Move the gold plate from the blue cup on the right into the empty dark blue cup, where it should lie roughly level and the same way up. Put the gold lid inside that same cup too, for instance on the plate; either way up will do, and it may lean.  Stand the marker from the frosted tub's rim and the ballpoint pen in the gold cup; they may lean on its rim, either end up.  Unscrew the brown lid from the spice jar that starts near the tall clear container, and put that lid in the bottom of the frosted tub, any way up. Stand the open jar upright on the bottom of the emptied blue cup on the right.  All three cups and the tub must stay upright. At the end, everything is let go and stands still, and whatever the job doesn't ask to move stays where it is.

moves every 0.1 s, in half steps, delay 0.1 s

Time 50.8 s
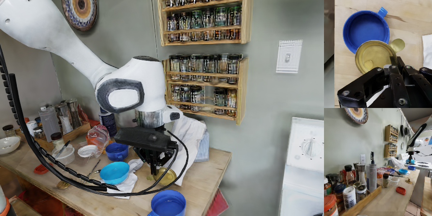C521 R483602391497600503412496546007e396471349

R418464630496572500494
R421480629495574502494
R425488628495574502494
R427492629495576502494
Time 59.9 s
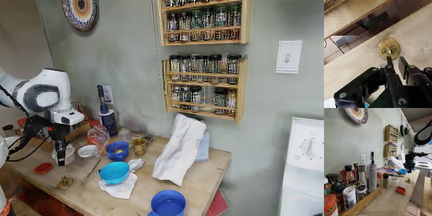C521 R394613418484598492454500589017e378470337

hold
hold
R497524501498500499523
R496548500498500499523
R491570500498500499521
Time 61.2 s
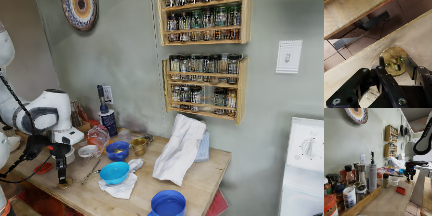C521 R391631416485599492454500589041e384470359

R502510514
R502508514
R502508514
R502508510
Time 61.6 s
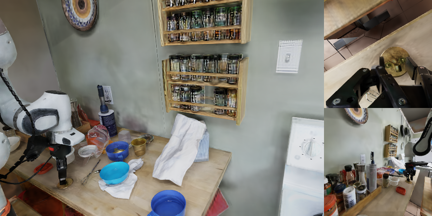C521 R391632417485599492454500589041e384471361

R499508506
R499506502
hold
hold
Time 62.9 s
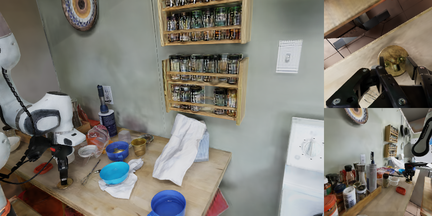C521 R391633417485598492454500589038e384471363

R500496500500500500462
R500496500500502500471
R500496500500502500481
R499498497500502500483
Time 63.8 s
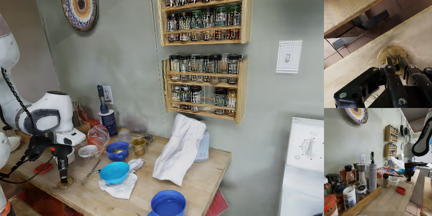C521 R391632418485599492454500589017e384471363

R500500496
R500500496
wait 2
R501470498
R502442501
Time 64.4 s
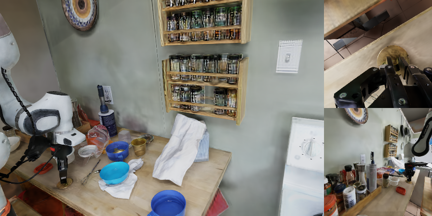C521 R391632417484598492455500589017e384471360

R516400514
R532366526
R565370554503510493490
R594384577504518491490
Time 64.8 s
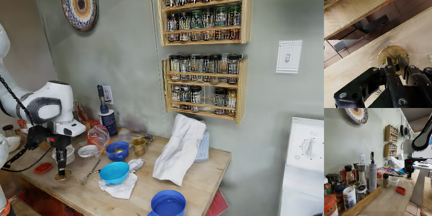C521 R393618420482598492454499589017e382469349

R616418593501522489490
R628446603497522492490
R634472610494522493490
R638492617492522494490
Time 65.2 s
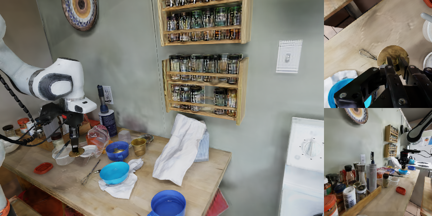C521 R409603433484599499464495593017e382469346

R641510620490522493490
R643522625488522492490
R631544616488520492490
R619560606489518495490
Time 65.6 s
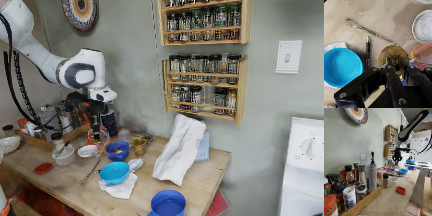C521 R427601449486599501474495596017e388471359

R585574574489512495490
R558580551491508496490
R533566533491504496490
R523546526495504496490
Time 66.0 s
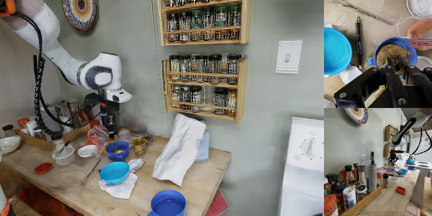C521 R435609455485599498477499597017e395474371

R520530524498502495490
R519520522499502493490
R517518521499502493490
R516520518499502493490
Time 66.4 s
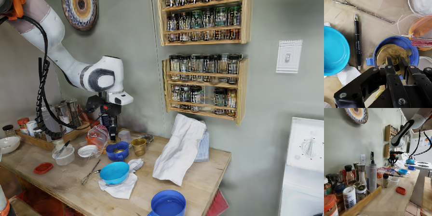C521 R436610456485599498477499597017e396476375

R515520516499502493490
R510518511
R506512507
R503504503
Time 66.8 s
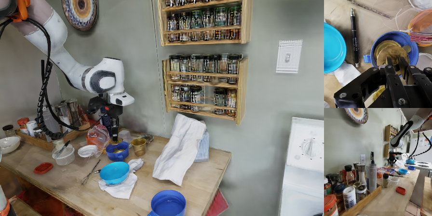C521 R437613458488599497478500598017e397477377

hold
R501494498
R502494496
R500496496
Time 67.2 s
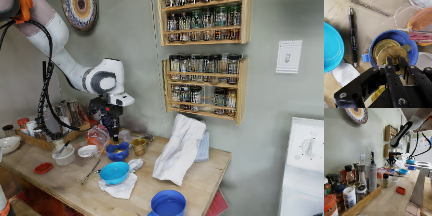C521 R438613459488599497478500598017e397477378

R498496495
R497496497
R497496497
R497496497
R497496497
R500518496
R502540496
R502564496
R501584498
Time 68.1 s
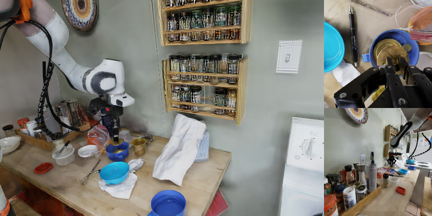C521 R438615458489599497479500598017e398478379

R500584500
R498578504
R497564507
R498554510
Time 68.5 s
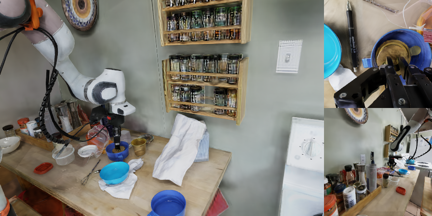C521 R438625457490599496479502598017e400480383

R498538510
R497526512505498504490
R495516511504500506490
R495512511504500506490
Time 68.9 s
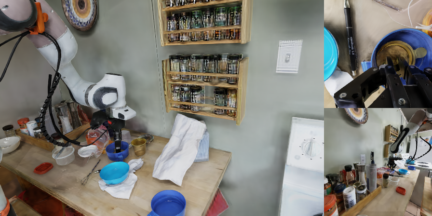C521 R439628457490599496479502598017e401482386

R495512511504500506490
R495512511504498506490
R498512510
R500510509
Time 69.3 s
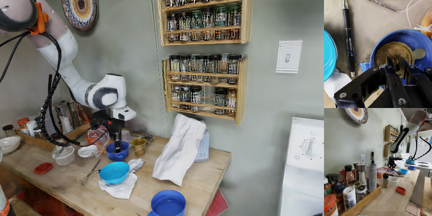C521 R438629458488599497478500598017e401482386

R501508507
R502504505
hold
hold
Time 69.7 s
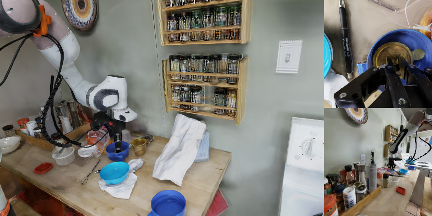C521 R438630459487599497478500598017e402483387

hold
hold
R499498497
R499498497
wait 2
R499498497
R499498497
R499498497500502500515
R499498497500502500515
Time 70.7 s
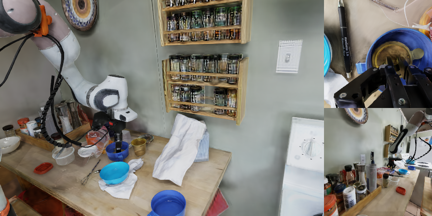C521 R438630459487599497478500598020e402483387

R499498497500502500515
R499498497500500500508
R499498497
R497498497
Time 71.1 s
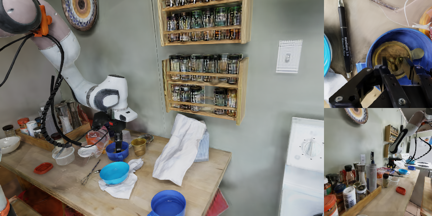C521 R438629459487599497478500598032e402483387

R497498497
R497498497
R497498497
R497498497
R499498497
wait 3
R500474500498500499493
R500448500498500499493
R496406494498500499494
R494372484
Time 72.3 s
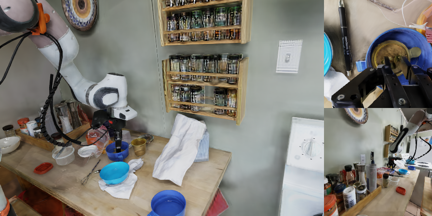C521 R438625460487599499478498598025e400481383

R483388437500500487500
R471418392502500472500
R458456362501500465500
R451478358503500464500
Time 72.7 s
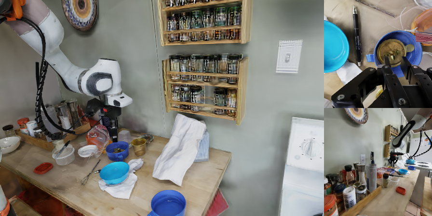C521 R436611451496600500477499597025e394474369

R458488386504500471500
R469488415506500478500
R484488453507500485500
R496490480505500489500
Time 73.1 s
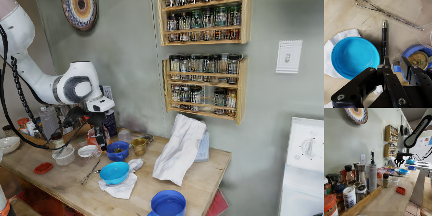C521 R430610435507600501477500597025e387470355

R503492497503500493500
R507496503
R508498506
R510498507
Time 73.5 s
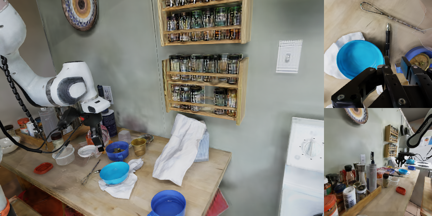C521 R429609434508600503477499597025e385469351

R508500506
R507500503
R505500503
R504500502
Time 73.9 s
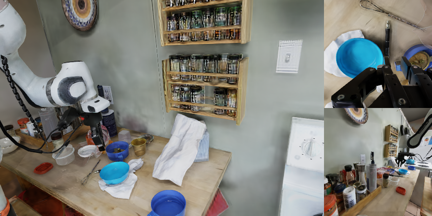C521 R430609434510599503477499597025e385469351

R504500502
R503500503
R503500503
hold
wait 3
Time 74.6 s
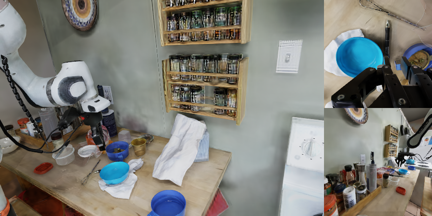C521 R430609435510599503477499597025e385469351

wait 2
R485524495497498501500
R469542490497496501500
R463556489
R461564489500496500500
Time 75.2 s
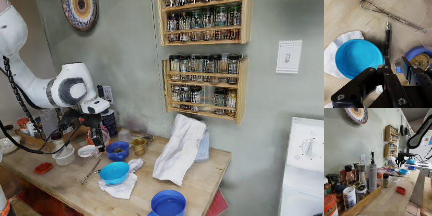C521 R428612434510599502475501597025e386470354

R472564489
R482560492
R490558493
R496556494
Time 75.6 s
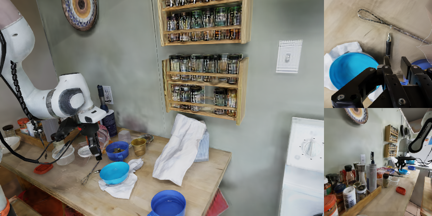C521 R425621434510599502474501596025e389471361

R498556495
R498556495
R497548497
R498542499
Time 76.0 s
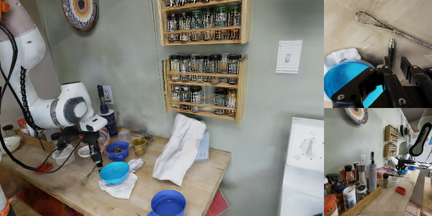C521 R424629433510599502474501596025e392473368

R502534501
R505530503
R508520502
R508512502
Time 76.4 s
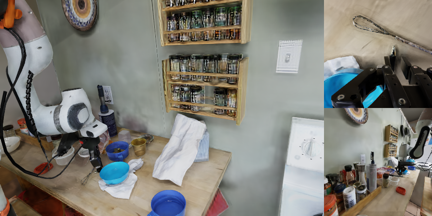C521 R424634433510600502474501596025e395475373

R505504503
R505500503
R504498502
hold
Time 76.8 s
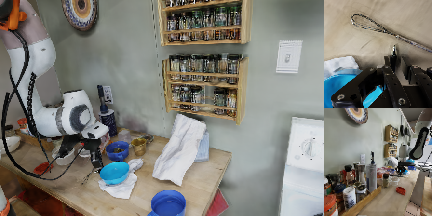C521 R425634433510599502474500597025e396475374

hold
hold
hold
hold
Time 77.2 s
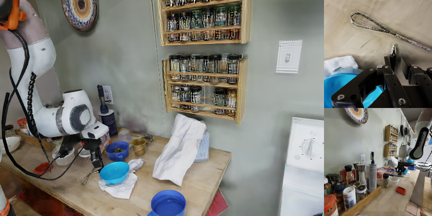C521 R424634433510599502474500597025e396475374

hold
hold
R499500497500500500475
R499500497500500500475
R499500497500500500477
